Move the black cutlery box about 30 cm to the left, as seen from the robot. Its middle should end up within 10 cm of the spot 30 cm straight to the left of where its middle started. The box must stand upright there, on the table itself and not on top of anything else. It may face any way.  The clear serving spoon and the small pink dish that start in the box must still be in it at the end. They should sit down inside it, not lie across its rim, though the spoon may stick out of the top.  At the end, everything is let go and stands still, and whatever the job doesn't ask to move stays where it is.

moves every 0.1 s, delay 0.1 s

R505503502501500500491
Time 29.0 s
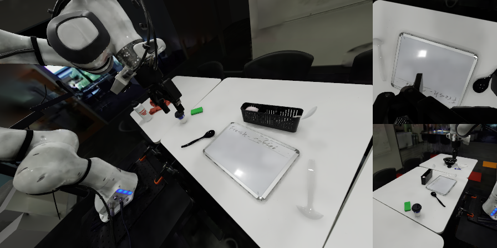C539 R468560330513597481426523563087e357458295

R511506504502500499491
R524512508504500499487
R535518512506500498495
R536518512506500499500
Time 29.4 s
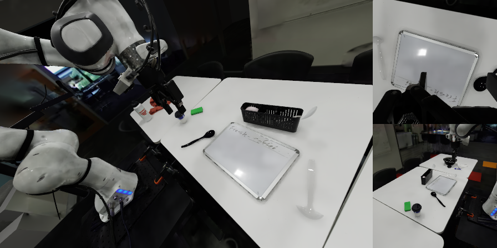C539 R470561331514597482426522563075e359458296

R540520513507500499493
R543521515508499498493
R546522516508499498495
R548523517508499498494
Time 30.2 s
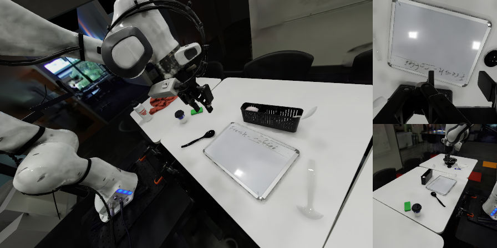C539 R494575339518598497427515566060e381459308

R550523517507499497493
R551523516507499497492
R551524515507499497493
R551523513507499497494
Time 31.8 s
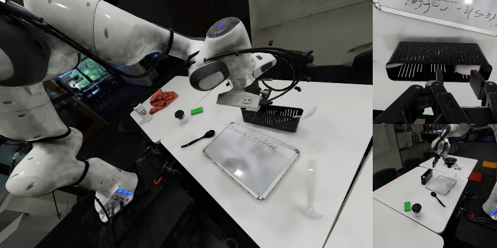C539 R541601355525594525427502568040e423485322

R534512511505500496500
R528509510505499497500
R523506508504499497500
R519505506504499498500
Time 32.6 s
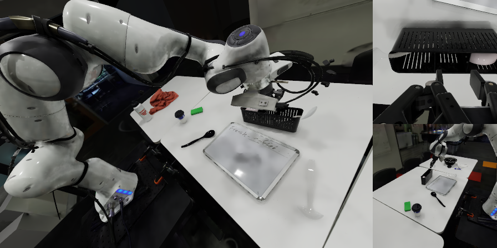C539 R553606359528591529427501568040e431496322

R511503504
R508502503
R505501502
R504500502
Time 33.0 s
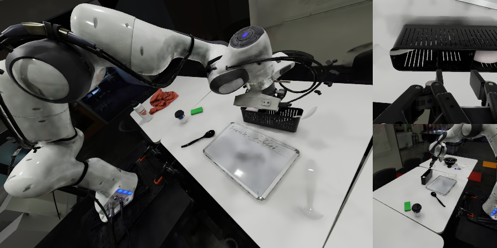C539 R555607359529591530427501568040e432498322

R503499501
R502499501
hold
hold
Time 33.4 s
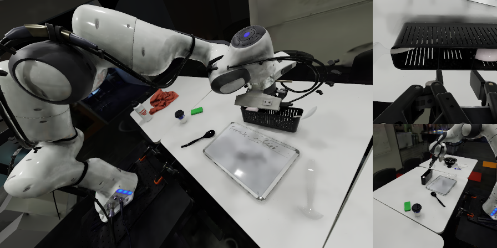C539 R556607360529591530427501568040e433499322

hold
hold
hold
hold
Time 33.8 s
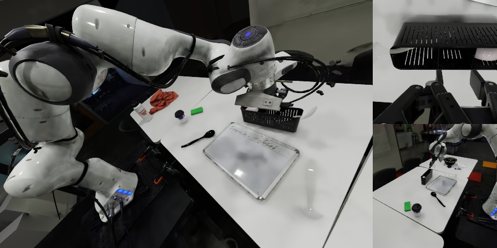C539 R556607360529591531427500568040e433499322

hold
R503504501
R507508503
R516519506
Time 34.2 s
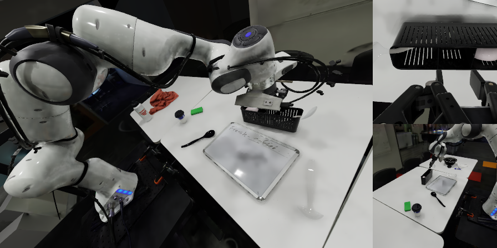C539 R556608360528591531427500568040e433500322

R525528509
R523525508499501500500
R526531509
R527533509498502501500
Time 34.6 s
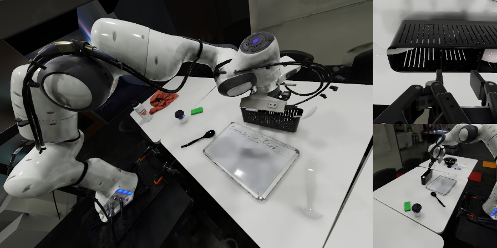C539 R561615362528591532426499567040e437509323

R524530508498502501500
R521531506497502500500
R518529503497502499500
R514526502497502499500
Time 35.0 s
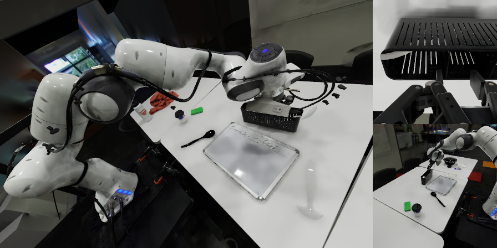C539 R565624365527591533426498567040e441520324

R511520501497502500500
R509516501497502500500
R508513500497502500500
R507512500497502500500
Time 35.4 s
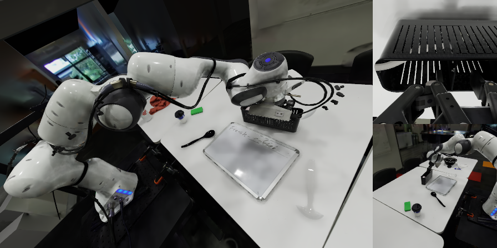C539 R567630366527591533426498567040e442528325

R505511499496502500500
R504511499496502500500
R504511499496502500500
R504510499497502500500
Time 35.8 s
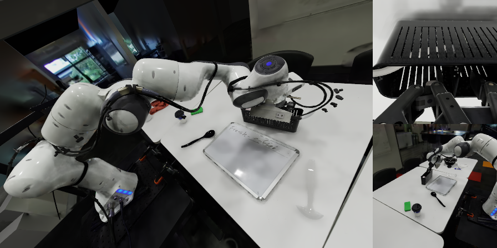C539 R568633366527591533426498568040e442532325

R503508499497501500500
R503505498497501500500
R502503498497501500500
R502501498497501500460
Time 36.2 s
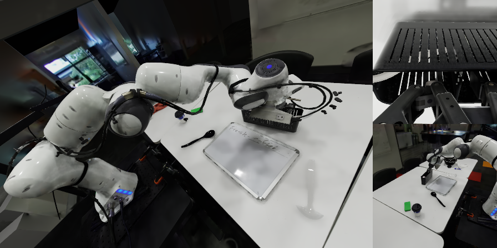C539 R569634367527590533426498568040e443534325

R501501497496502500460
R501501497496502500462
R500501498497501500472
R500501499498501500481
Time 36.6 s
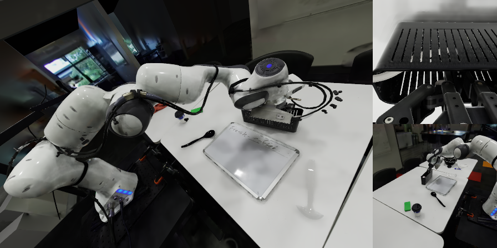C539 R569634366527591531427499568010e443534325

R500501500499501500491
hold
hold
hold
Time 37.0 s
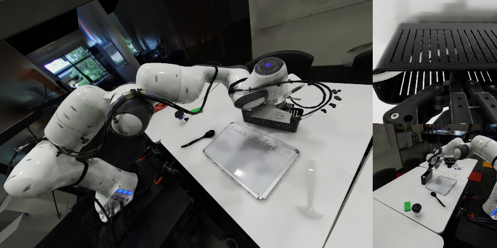C539 R569634366527591530427499569003e443534326

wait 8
R500496500
R500491500
R499478501
R498466502
R488460512
R477458523
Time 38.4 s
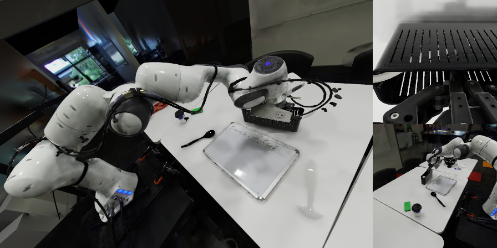C539 R570632367528591530427500569003e442532327

R469462527
R462469531
R458476531
R457481530
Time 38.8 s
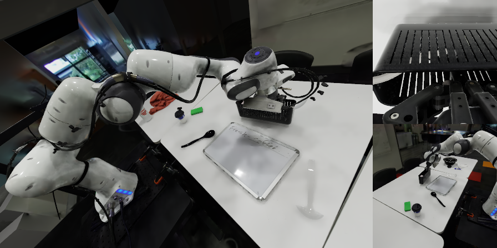C539 R563626377528591530427500568003e440524330

R456483530
R455483530
R456482530
R456482530
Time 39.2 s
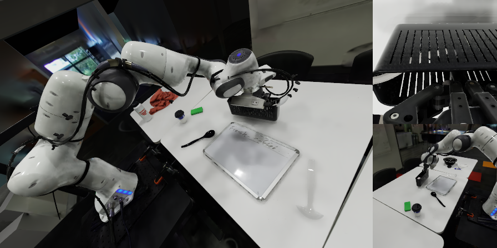C539 R554626386527592529427500568003e437517335

R456481531
R456481530
R456481530
R457481530
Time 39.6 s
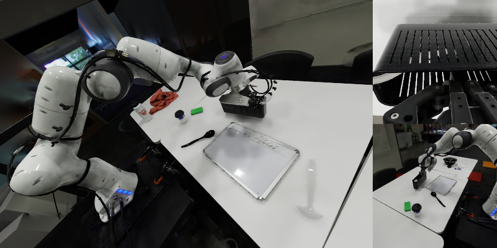C539 R543627399527592530427499568003e432512341

R458481529
R458481529
R459482528
R459483527
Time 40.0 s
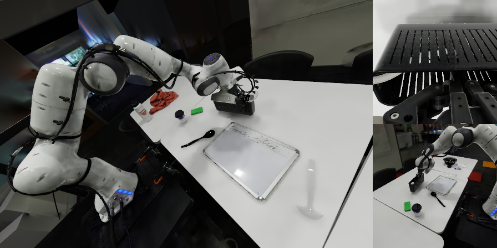C539 R532626410526592530427499568003e428509346

R461489526
R465494522
R470496518
R478495511
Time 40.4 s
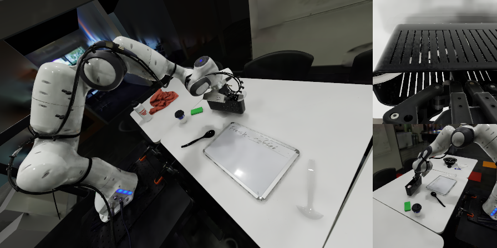C539 R523628419526592530427499568003e424507351

R487497504
R494500500
R497502498
R498502498
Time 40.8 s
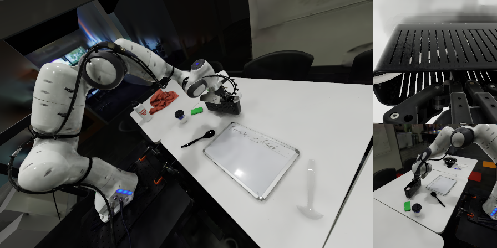C539 R519631421526592529427499569003e423508353

R499501500
R499498501
R500497503
R499499503
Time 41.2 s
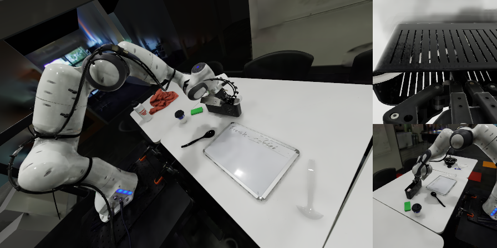C539 R519634420526592528428499569003e423509353

R499501503
R499501503
R499500504
R498499504
